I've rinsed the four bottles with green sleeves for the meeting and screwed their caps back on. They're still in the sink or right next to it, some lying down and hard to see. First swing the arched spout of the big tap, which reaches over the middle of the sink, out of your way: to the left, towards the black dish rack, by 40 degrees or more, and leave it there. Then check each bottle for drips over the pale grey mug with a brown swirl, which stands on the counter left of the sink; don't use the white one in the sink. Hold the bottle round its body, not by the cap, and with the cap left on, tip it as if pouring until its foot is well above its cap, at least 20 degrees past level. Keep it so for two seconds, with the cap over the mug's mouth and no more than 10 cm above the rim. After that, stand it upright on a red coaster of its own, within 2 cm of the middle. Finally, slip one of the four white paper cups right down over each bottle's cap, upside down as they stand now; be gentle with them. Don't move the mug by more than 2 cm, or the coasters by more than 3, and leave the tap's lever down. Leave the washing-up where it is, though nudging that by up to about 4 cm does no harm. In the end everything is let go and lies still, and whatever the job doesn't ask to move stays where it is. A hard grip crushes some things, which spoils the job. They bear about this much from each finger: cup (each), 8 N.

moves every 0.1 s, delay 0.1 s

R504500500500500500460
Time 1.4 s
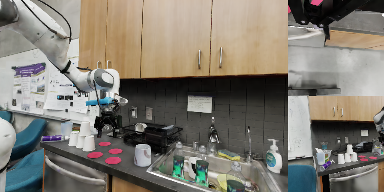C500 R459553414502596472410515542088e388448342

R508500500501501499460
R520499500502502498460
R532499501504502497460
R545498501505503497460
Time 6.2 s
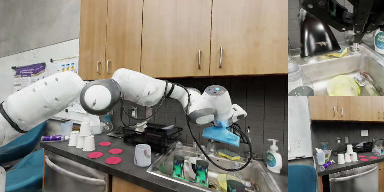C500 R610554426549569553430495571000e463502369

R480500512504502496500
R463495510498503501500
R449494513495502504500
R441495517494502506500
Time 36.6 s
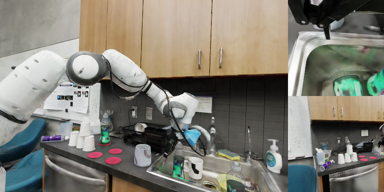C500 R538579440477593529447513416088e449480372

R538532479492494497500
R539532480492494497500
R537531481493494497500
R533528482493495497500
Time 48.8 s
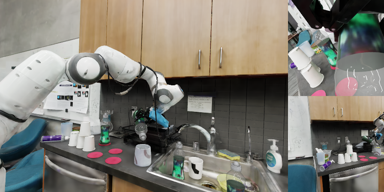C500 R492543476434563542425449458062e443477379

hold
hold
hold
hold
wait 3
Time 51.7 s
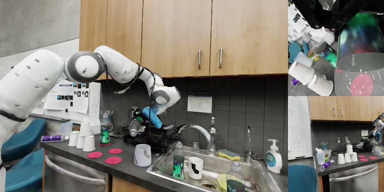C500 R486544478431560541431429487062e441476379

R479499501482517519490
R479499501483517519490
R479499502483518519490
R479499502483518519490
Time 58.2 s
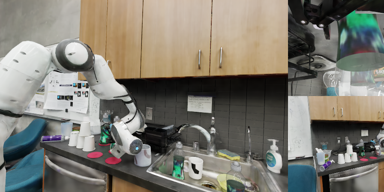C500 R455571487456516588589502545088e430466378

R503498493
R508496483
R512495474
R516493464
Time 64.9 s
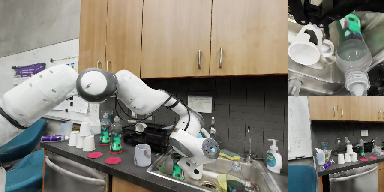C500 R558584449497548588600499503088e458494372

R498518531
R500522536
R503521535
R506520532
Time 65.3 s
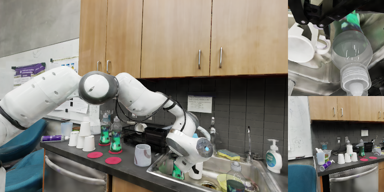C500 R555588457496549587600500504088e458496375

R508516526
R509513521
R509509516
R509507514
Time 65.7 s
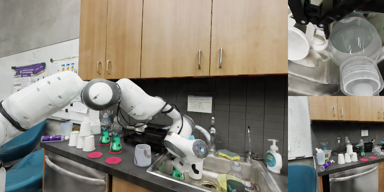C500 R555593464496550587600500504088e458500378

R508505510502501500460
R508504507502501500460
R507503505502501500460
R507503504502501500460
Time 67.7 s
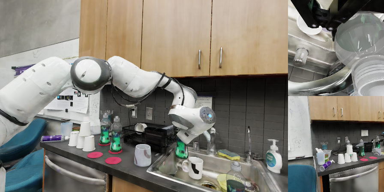C500 R559556459497548588600503501068e452485373

R482501491499497503490
R484499492499497502490
R487496492499497501490
R491494494
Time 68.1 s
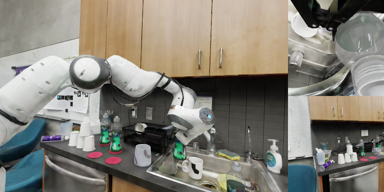C500 R556558458495549587600506503068e451484373

R495495495
R498498497
hold
R501503501
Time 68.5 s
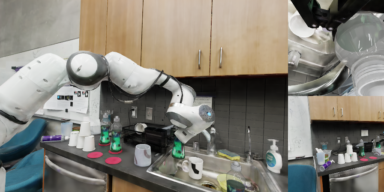C500 R554556456493549587600506504068e450481372

R502503502
R502502502
R502501502
R502501502
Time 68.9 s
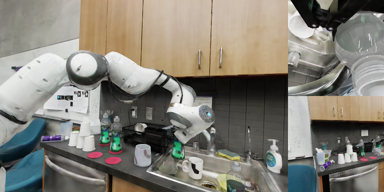C500 R554556456493549587600506504068e450481372

R502501502
R502501502
R502501502
R500498500500501503490
R498495498500501505490
R491487492500502512490
R486480487500503518490
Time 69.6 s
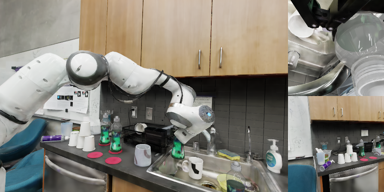C500 R553556456492549587600508504068e450481371

R480472483499504524490
R476466481499504527490
R471465482499504528490
R468468485499504529490
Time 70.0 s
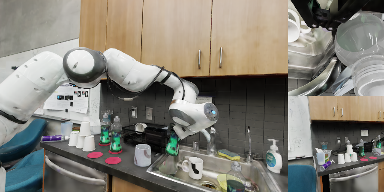C500 R548550453484546587596529503068e449479369

R465472487499504530490
R464475489499504530490
R463478491500504530490
R463479493500504530490
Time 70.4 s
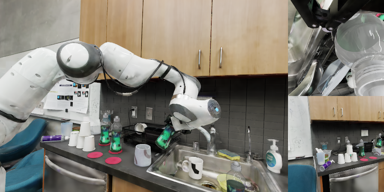C500 R540542450473539588584554501068e447476366

R462481496501504531490
R462481498502504531490
R462483499502504531490
R461485499502504531490
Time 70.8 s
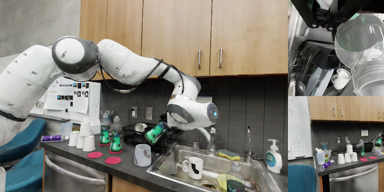C500 R529539449464530588565576500068e446473365

R460487499502504531490
R459489500502504531490
R458491500502504530490
R458493500502504530490
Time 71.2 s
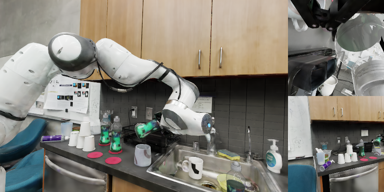C500 R518538449457518589540592501068e444472364

R457496499502503531490
R457497499502503531490
R458499499502503531490
R459500499501503531490
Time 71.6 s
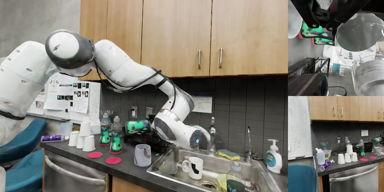C500 R506539450454503589512599503068e442470363

R460500499501503530490
R462499499501502529490
R473496499500503522490
R477495499500503520490
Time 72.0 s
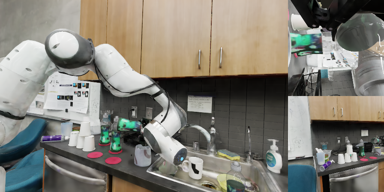C500 R494543450455489588484599505068e442469363

R481494499500502519490
R482494498500502518490
R486494499500502515490
R489494499500503513490
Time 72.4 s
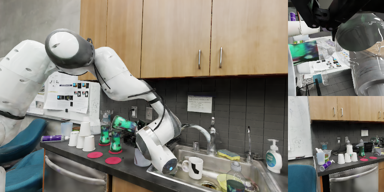C500 R487544451457481588468595505068e441469363

R491493499500502512490
R492493499500502512490
R492493499500502511490
R493494499500502511490
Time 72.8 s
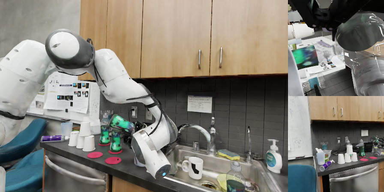C500 R484545451459476588458591506068e441469363

R493494500500502511490
R495494500500502509490
R498494499500502507490
R500493499500502505490
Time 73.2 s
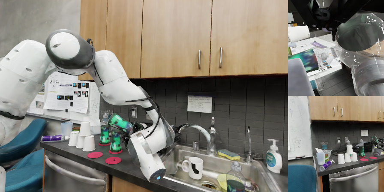C500 R481545451461472588451587506068e441469363

R502493499500502504490
R503493499500502503490
R503493499499502503490
R503493500499502502490
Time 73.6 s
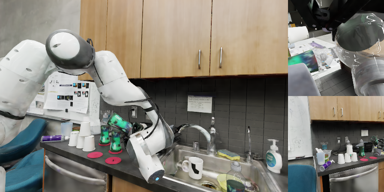C500 R481545451462472588450586506068e441469363

R502494499
R501495500
R500498500
hold
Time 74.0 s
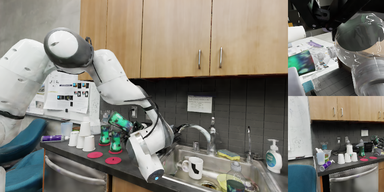C500 R481543450463471588449585507068e441468363

R500502501
R501503502
R501503502
R501503502
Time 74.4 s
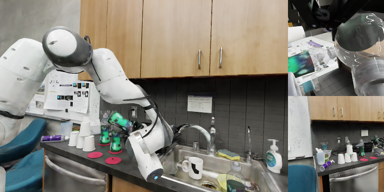C500 R481543450464471588448585507068e440468362

R501502501
hold
hold
hold
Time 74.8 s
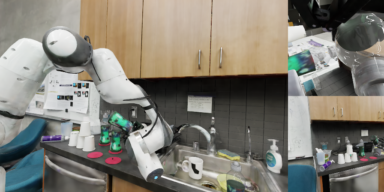C500 R481543451464472589449586506068e440468362

hold
hold
hold
hold
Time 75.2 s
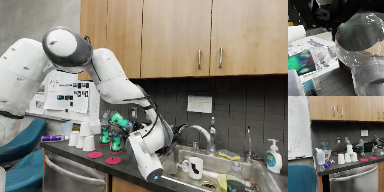C500 R481543451464472589449586506068e440468362

hold
hold
hold
hold
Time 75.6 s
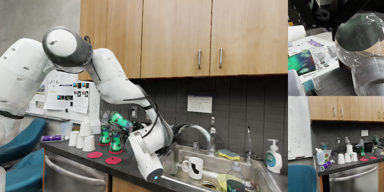C500 R481543451464472589449586506068e440468362

hold
hold
hold
hold
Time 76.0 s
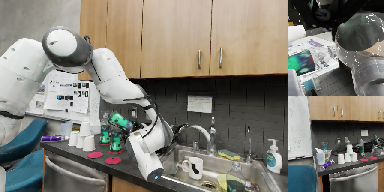C500 R481543451464472589449586506068e440468362

hold
hold
hold
hold
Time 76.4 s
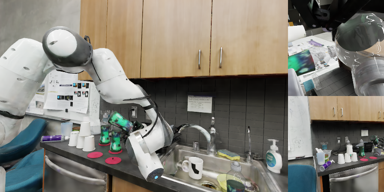C500 R481543451464472589449586506068e440468362

R498500500500500498490
R496500500500500496490
R490499500500500489490
R485498500500500482490
R477497500500498476490
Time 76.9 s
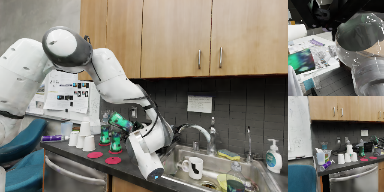C500 R481543451463473589453588507068e439467362

R472495501501497472490
R469496501501497471490
R467497501502497470490
R465499501503497471490
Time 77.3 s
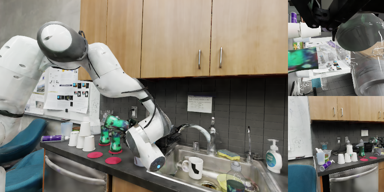C500 R476542452456482588477597508068e435464362

R464500501503496471490
R464502502504496471490
R464503502504495471490
R463504503505494471490
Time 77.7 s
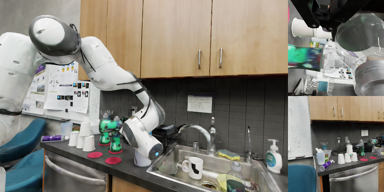C500 R468542454449492586505599512068e429460363

R463505504506494472490
R463506505506493472490
R463507505506493472490
R462507505506492472490
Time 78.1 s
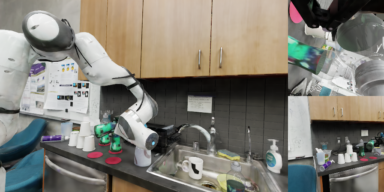C500 R460543457443502582531593519068e423457363

R462507504507492472490
R463506504507492472490
R463506503507492473490
R464506503507491473490
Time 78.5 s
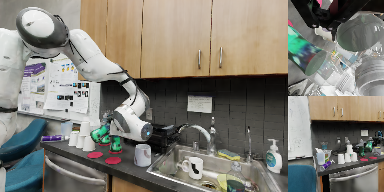C500 R451545461440513579554579528068e417455363

R464506503507491473490
R465506502507491473490
R465505502507491473490
R466505501507490473490
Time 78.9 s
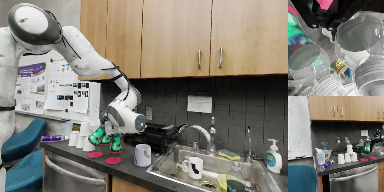C500 R443546464438523575570560539068e410452362

R467505500507490473490
R469506500507490473490
R470508499507490473490
R472511498507490473490
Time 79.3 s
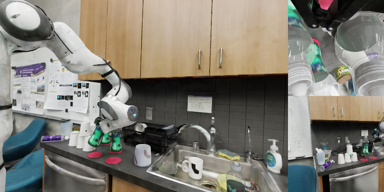C500 R435547467440534572579536549068e403450360

R474514497507490473490
R480518495506491476490
R484520494505492479490
R489521494503495486490
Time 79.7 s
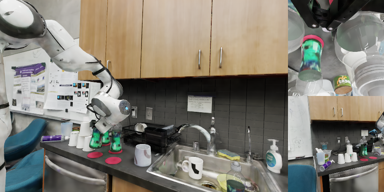C500 R430551469444545570581511558068e397449358

R492520494502497493490
R494515495501498497490
R496514496
R496514498
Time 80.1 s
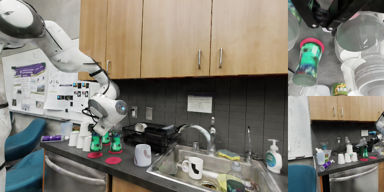C500 R429555468446549569580503560068e396449358

R496515499
R496514500
R496514500
R496514501
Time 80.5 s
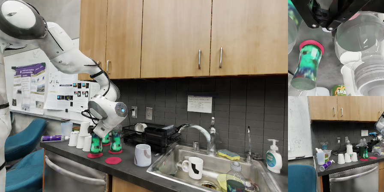C500 R429558467446549569579503561068e398449359

R496512501
R495510501
R495507501
R495505501
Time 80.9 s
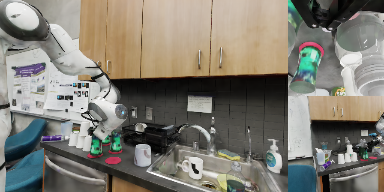C500 R429560467446549569579503561068e399450360

R495505501
R496504501
R496504500
R497504500
R499502500
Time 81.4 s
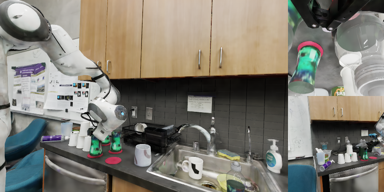C500 R428561467446548569579503561068e399450361

R500501500
hold
hold
R500500499500500500520
R500500499500500500520
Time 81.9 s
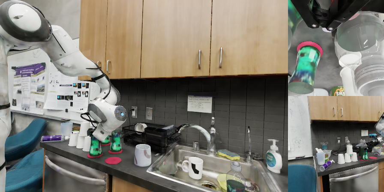C500 R428561467445548569579503561068e400450361

R500500499500500500520
R500500499500500500514
R501500499500500500505
hold
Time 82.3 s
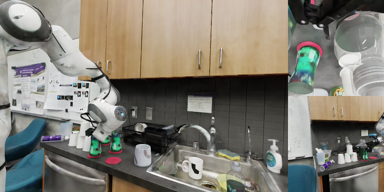C500 R428561467445548569579503561088e400450361

R503498497
R505496494
R511490486
R517484478
R522477469
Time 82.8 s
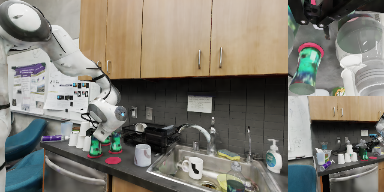C500 R429561466446548569580502560088e400450360

R523471464
R528473463500504502500
R530477465499508503500
R532485467498510504500
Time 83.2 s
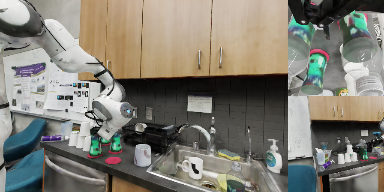C500 R439556459449548571581500558088e398449357

R532491469498510505500
R534495472498510505500
R536497474498509505500
R537499475498509505500
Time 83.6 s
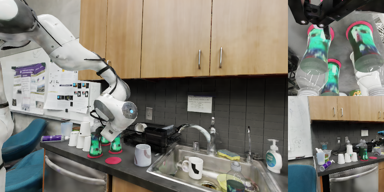C500 R451555451458548577588501547088e398449354

R539501477498508505500
R541503479498508505500
R544504481498508505500
R545505482498508504500
